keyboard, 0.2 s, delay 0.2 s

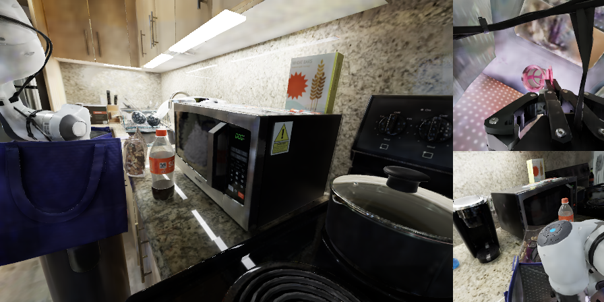R -548 395 619, -2 99 -17, 55 15 82, 4. Camera 316, 1 28 96, 100 -5 0

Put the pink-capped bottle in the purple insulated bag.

> f1 x4
